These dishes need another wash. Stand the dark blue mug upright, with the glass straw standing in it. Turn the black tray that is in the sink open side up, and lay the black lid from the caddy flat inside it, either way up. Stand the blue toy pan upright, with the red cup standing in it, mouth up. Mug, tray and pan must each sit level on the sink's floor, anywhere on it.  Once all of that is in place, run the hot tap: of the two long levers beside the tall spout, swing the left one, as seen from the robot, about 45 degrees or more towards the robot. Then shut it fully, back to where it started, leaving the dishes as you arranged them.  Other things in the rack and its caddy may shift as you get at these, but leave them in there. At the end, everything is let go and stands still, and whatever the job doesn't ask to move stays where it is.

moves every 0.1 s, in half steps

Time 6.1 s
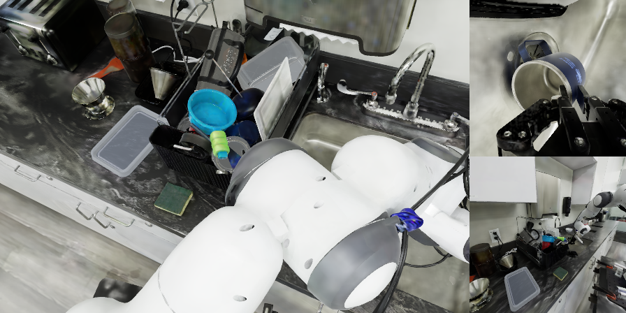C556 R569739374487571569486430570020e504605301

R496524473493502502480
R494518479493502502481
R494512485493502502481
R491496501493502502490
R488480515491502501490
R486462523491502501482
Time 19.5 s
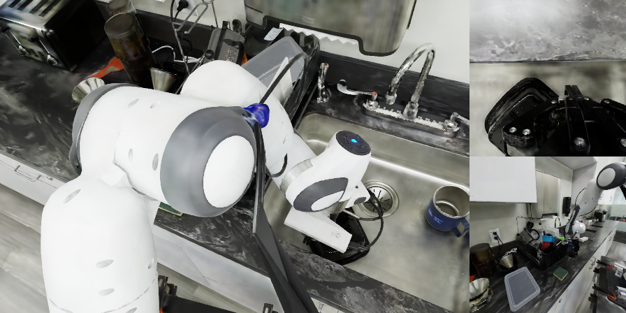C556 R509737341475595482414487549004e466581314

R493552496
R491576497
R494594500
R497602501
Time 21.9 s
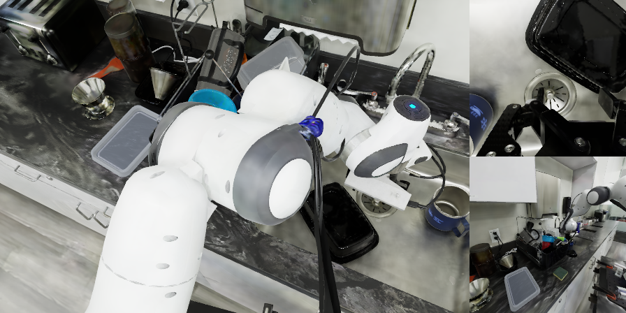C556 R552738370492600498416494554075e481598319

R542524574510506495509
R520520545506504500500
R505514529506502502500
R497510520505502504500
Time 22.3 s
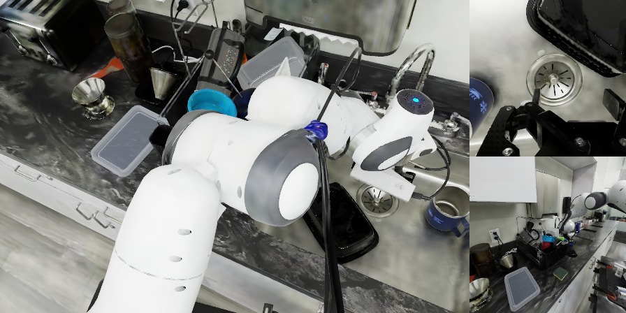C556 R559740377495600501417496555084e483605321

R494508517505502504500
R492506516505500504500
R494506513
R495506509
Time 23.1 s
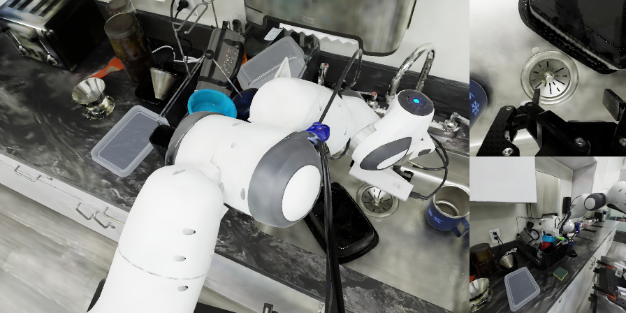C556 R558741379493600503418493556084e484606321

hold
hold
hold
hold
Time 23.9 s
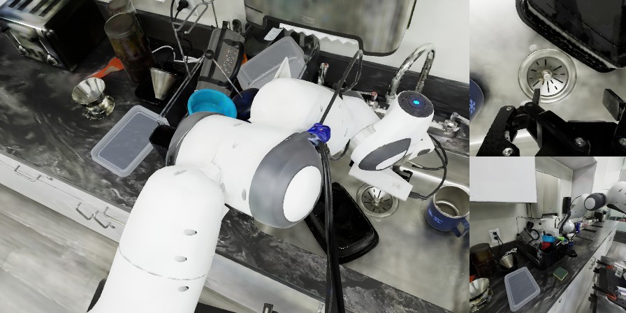C556 R557742380493600504417492556084e484606321

R491566537521506482500
R486578527518504483500
R485582514513502486500
R473562493507496492500
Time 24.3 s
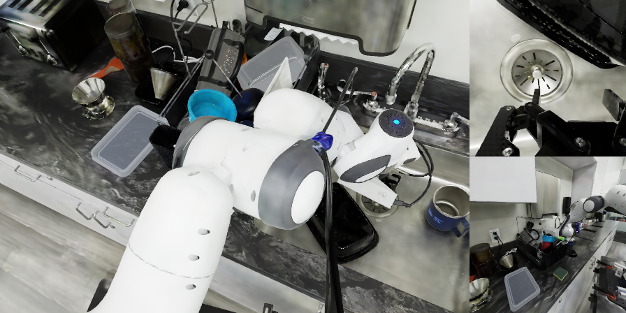C556 R555753386500599515418491556084e485612323

R464542477501490496500
R449520463497486501500
R439506456495482502500
R430498451493476502500
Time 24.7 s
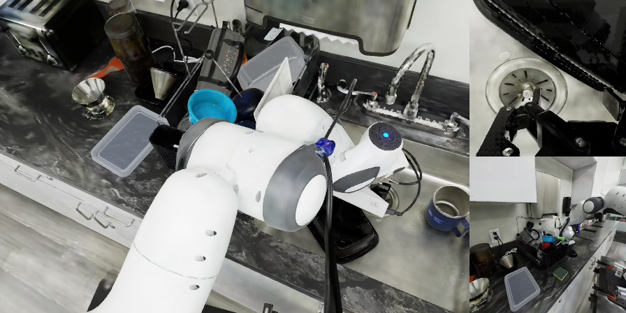C556 R549759384497599514415491551084e486613323

R423492446490470503500
R421490441489464502500
R422490437487458500500
R427490435490456499500
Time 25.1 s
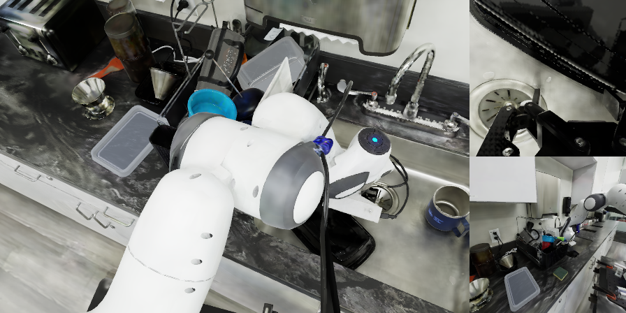C556 R538761377492599509407489535084e485609322

R432492434491456497500
R444490441493464496500
R455488446496470494500
R471484461498480495500
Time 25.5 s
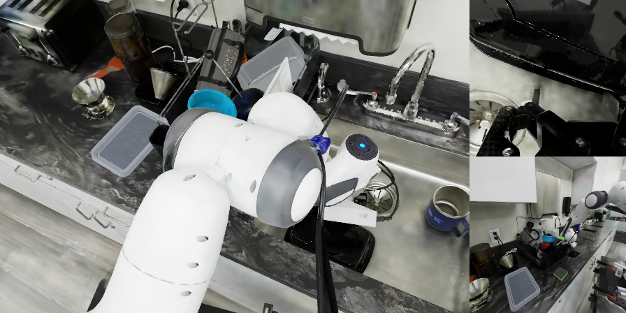C556 R530762372491599505402490518084e484606322

R481482470499488496500
R489484477499494496500
R494484481
R498484482
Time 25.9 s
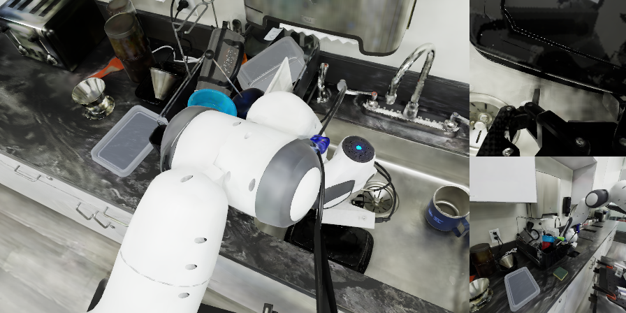C556 R529762370491599504402490516084e483605321

R497486484
R496486486
R497490490
R498494495
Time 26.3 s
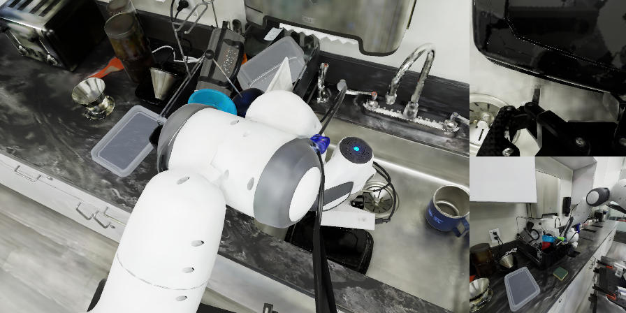C556 R529760368492600504401492514084e483603320

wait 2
R501504503
R503504503
R503504503
R503504503
R503504503
R503504503
R503504503
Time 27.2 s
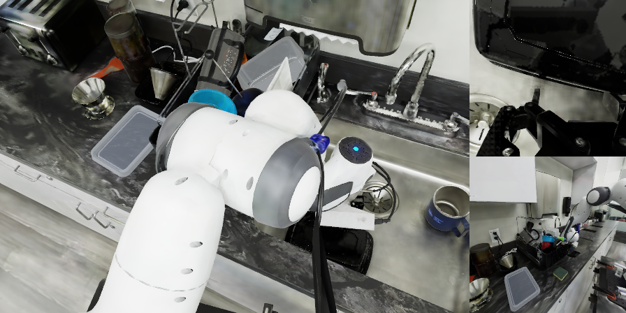C556 R528759368492600504401492514084e483602320

R503504503
R503504503
R503504503
R503504503
R501504503
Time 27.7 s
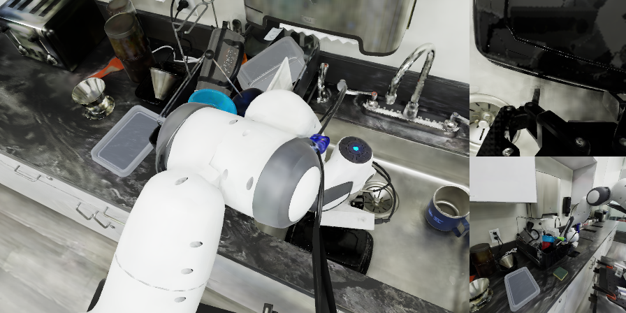C556 R528759368493600504401492515084e483602320

R502504501
R500504500
hold
hold
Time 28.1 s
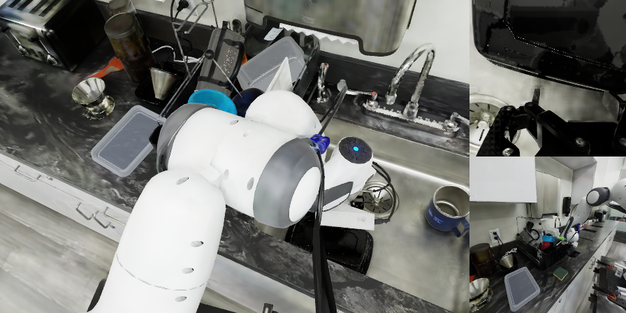C556 R529760368493600504401492515084e483602320

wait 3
R512498496
R525498489
R539500478
R552500467
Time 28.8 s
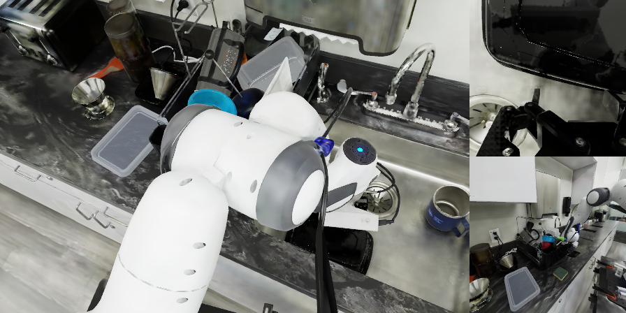C556 R531759368493600504402492516084e484603320

R534502457
R511500449
R495500458499494504500
R483496469501492504500
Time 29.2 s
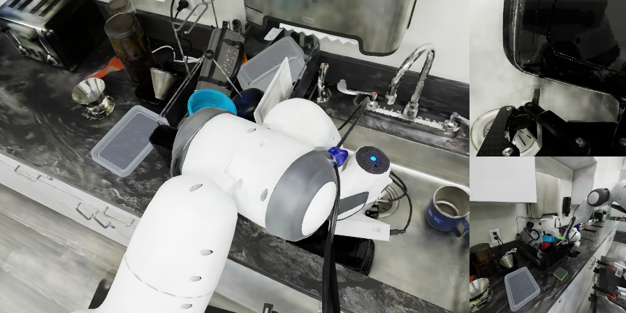C556 R537760361493600504402492518084e488603317

R478490478502492507500
R479482482505492510500
R477464480509494518500
R474446476511494523500
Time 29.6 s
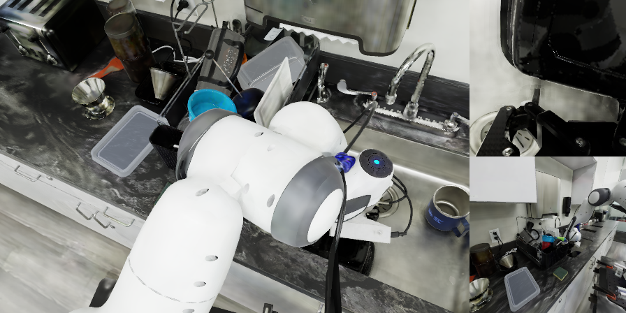C556 R536760361491599505402490517084e489603316

R472430471515494530500
R468418470517494536500
R464414464514504532500
R460418457507514528500
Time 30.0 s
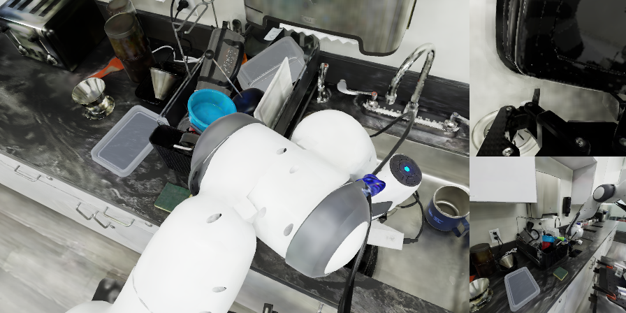C556 R536752358477597513405475518084e495597306

R454420455502518520500
R450422453497520516500
R449420457496514511500
R452416460496510507500
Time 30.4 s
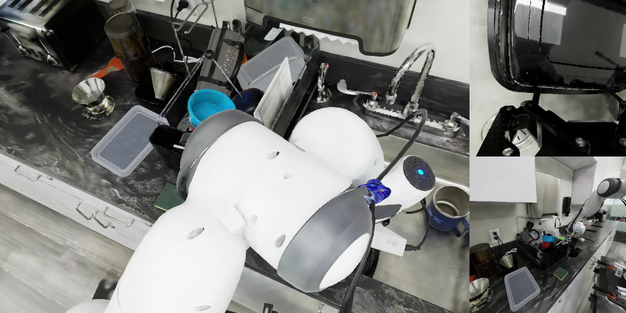C556 R534743355473595515408470526084e493589301

R454416455495506502500
R454418450492504497500
R449424440491502490500
R446430435489500488500
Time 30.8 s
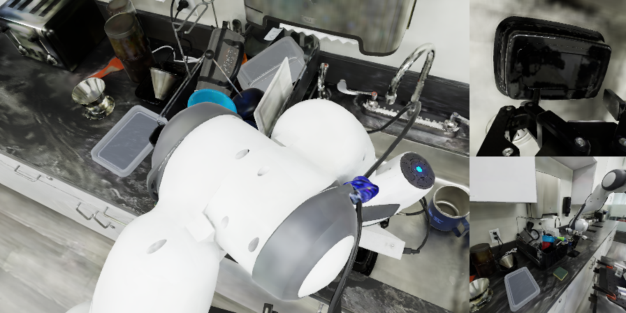C556 R532735351475596514409472529084e488582298

R447430438491500484500
R452426441491500484500
R464418458484516484495
R471410473477534486495
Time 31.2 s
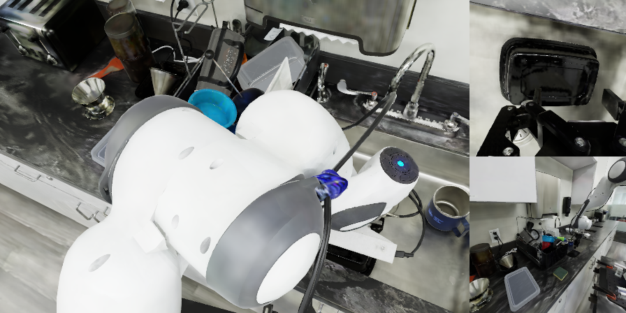C556 R528726344482598508408481534080e479573295

R475426487469556485486
R473446493470556488490
R468466493466568488493
R472478488469560492500
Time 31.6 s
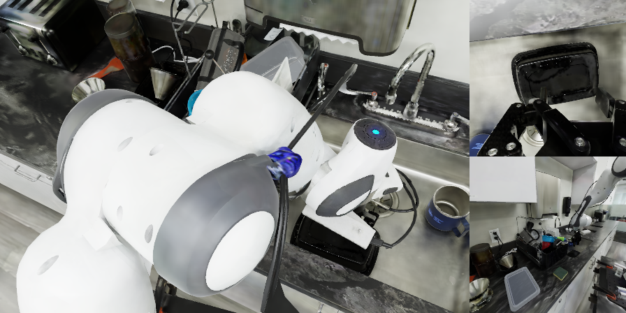C556 R526720344491600496421495561069e470569296

R477482488462572489489
R482482490467562491489
R489482496458580486492
R489484501450594485489
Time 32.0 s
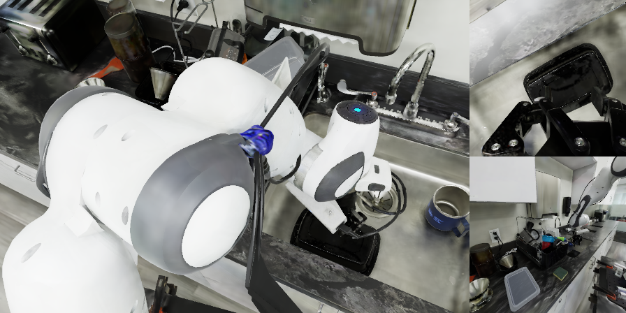C556 R524717343493598481449512585056e466569300

R493490502456578487489
R496492507451586483492
R496492505443600481489
R496490505436616478489
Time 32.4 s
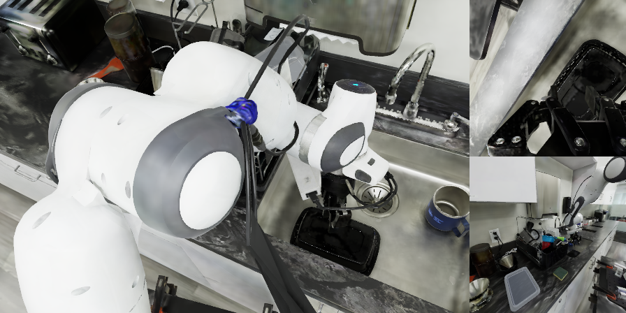C556 R522715343487592462495537593039e464575308

R498492512441604480487
R497496516451588483495
R495500515467556491500
R494500513482530498500
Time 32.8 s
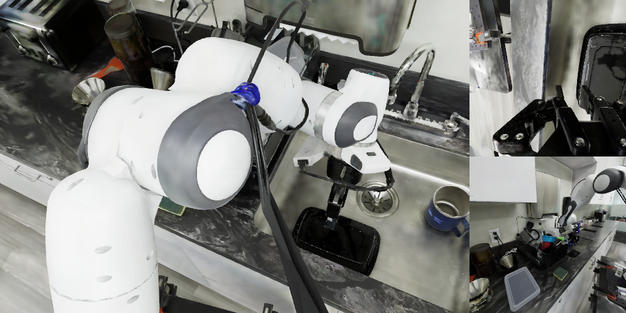C556 R523715343477583450535555576030e465584317

R490496511491514501500
R486490510497508503500
R484488509499506504500
R482488509501504504500
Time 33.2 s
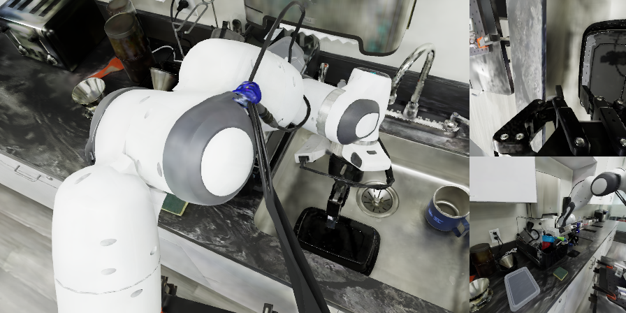C556 R523715344475582449538557573030e465586319

R485490506
R490494503
R494498500
hold
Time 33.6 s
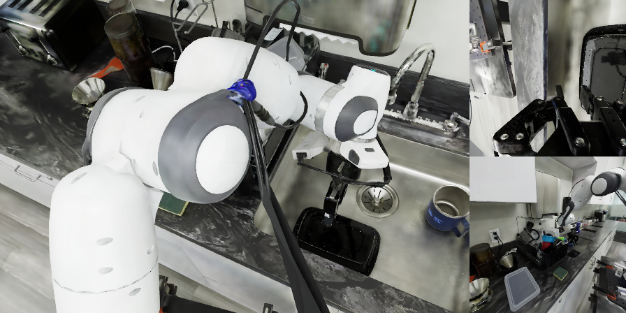C556 R521714345474582449538557573030e465586319

hold
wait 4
R500504500503494503500
R500506500505488504500
R504514501513474505507
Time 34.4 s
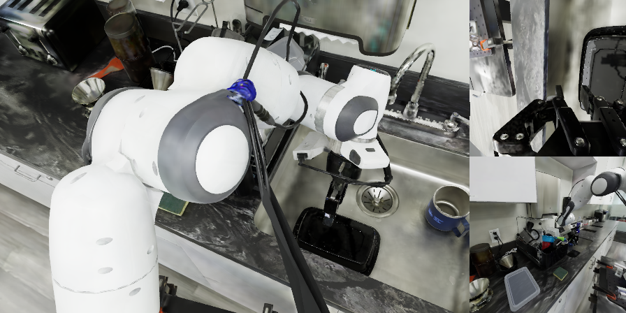C556 R522714345474582449536557574030e464586319

R506522502521462505507
R509530505532442507513
R507532504537428509508
R506530506543416510514
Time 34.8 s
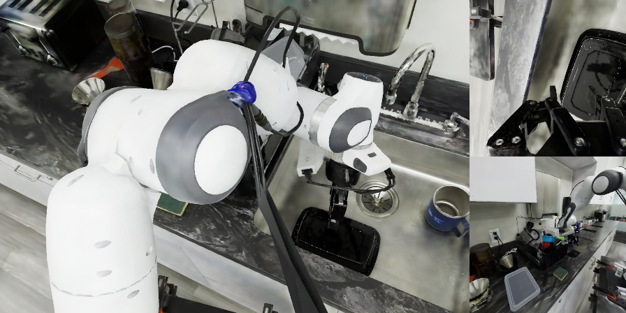C556 R524721346484588455510547588046e464584318

R505530510546410514508
R511528518546404514514
R518526527545402516507
R529526546542400514512
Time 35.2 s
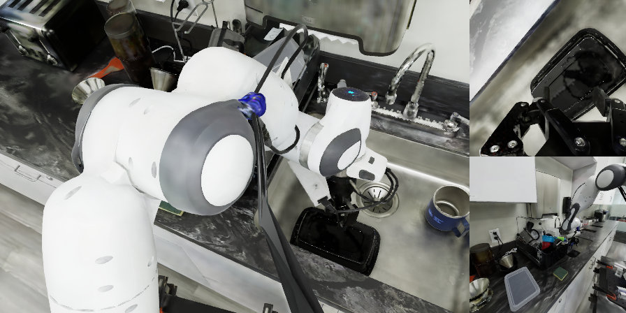C556 R527727350494595469464527589062e466581314

R538524562538398513507
R547526579535396510511
R554530590531396508506
R560534597529398508510
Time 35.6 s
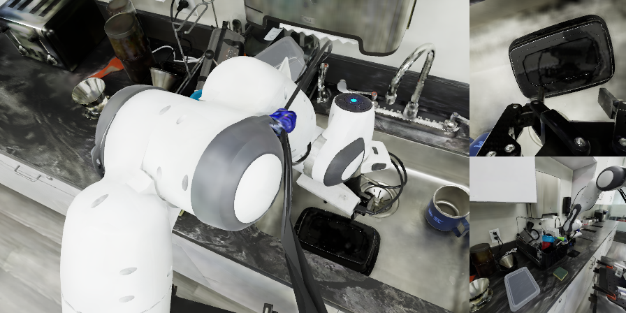C556 R532731359499599484423509563075e473582312

R565540601528400505505
R561540593524414504507
R556538585522426503500
R544530568516444501500
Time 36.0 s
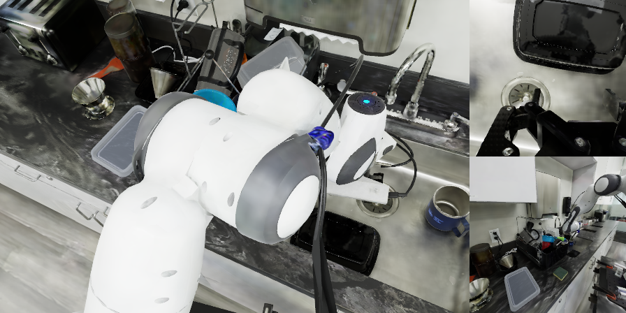C556 R539735370499600494403501526083e482588311

R536522557515458501500
R526514541511474498500
R519508532508484496500
R513504524506492496500
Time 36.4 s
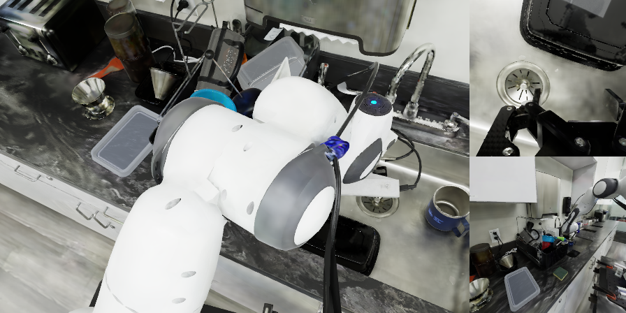C556 R542738373499600497401499513083e486592311

R512500521505494498500
R511500518505496498500
R511500517505496498500
R510502514
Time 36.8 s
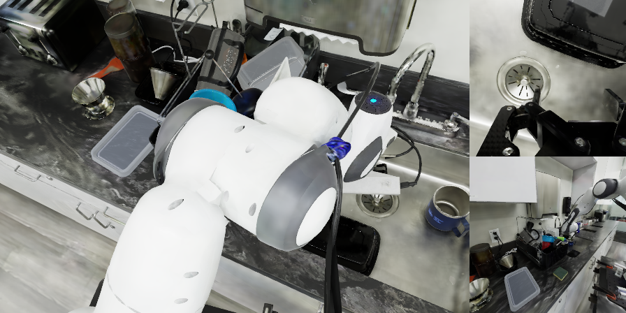C556 R542737375499600499401499512083e486592311

R506502508
R503502503
hold
hold
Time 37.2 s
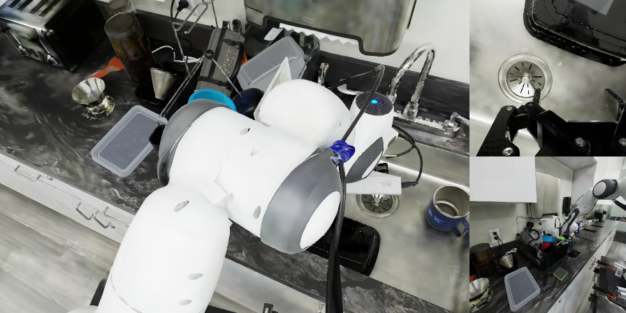C556 R543738376500600500401500511083e487593311

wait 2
R499516497
R499534496
R499570491
R498598489
R499608489
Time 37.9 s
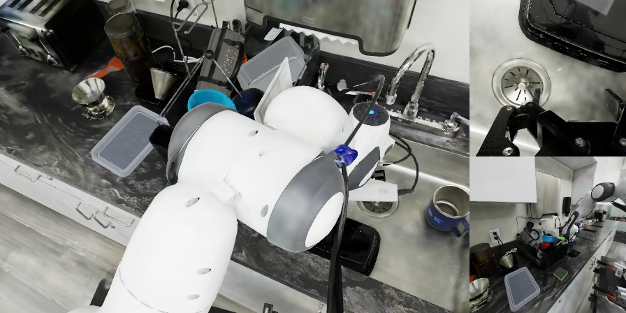C556 R542744375500600500401500511083e488596312

R501606492501502503500
R496580482504502506500
R491554470506504508500
R485528452507504511500
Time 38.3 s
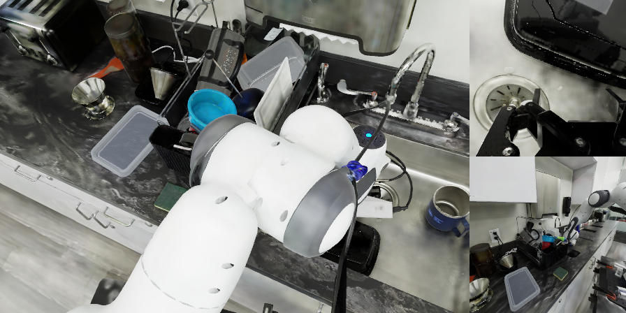C556 R541759371497600501401497512083e493606313

R477510437506506513500
R466498431505506510500
R459492429504506508500
R460484444502504507500
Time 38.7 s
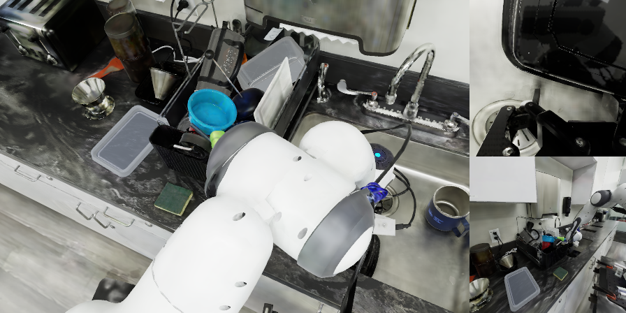C556 R540762364493600504401493514083e498606309

R461484453500502506500
R467478466501502509500
R473474474504502512500
R471462473510502527500
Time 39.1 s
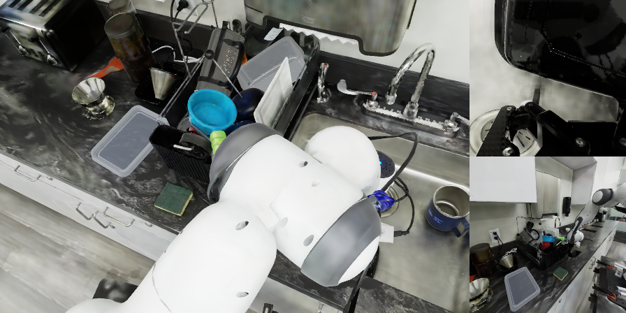C556 R537761361490599506402489514083e500604305

R472448471515504537500
R472436463514508541500
R474430457512514540500
R471430456504518531500
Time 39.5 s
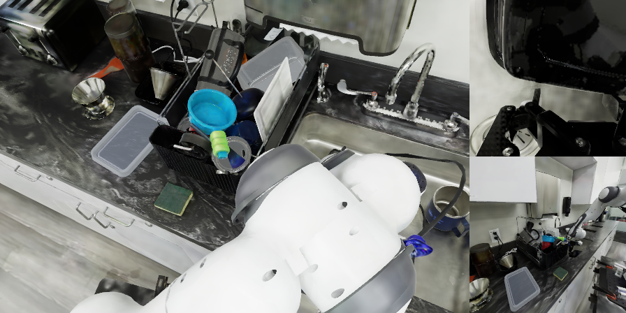C556 R537756359476596515405474516083e506602294

R462430457500518525500
R454430457494516517500
R450428455492514512500
R452420456490510509500
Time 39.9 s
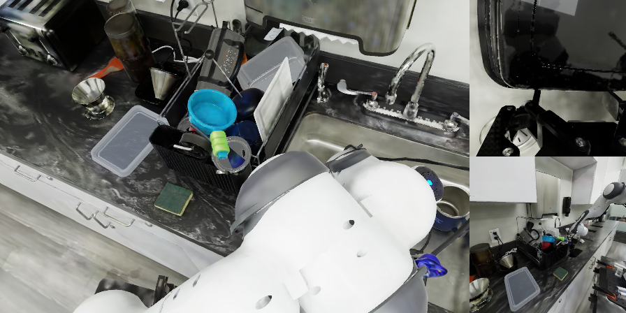C556 R536747356470594519409466523083e506596288

R455416459489508507500
R455414453488508504500
R456416451489508501500
R451422441488508498500
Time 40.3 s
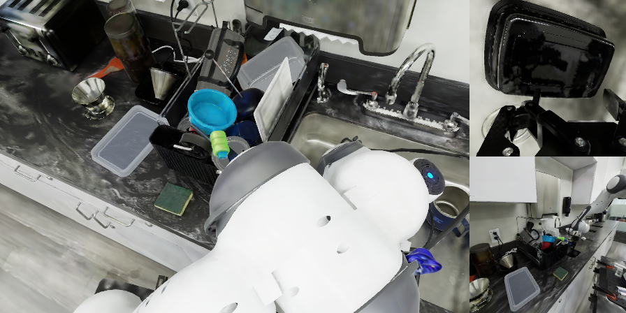C556 R534739353471594518409467524083e502588286

R447428433489508496500
R446438429487508494500
R448448425490508492500
R454458431490508492500
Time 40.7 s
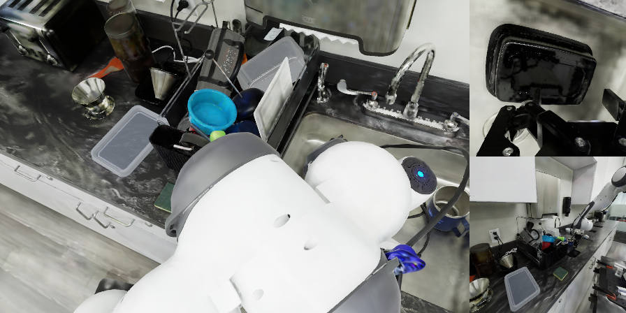C556 R529732347474595514408471525083e495579283

R460468438492508493500
R469474454493508496500
R478480465494510498500
R485484476494510498500
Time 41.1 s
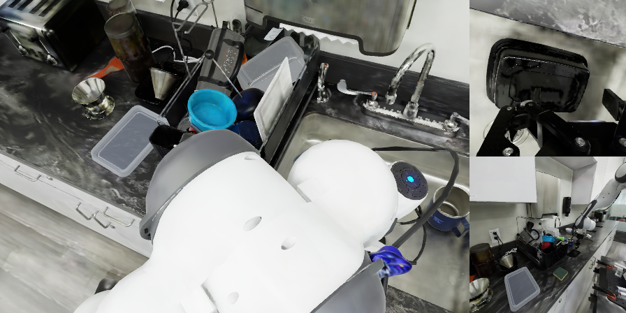C556 R526729342476596513407473525083e491575282

R488486481496510499500
R489488483496508499500
R489488483496508499500
R491488484496508499500
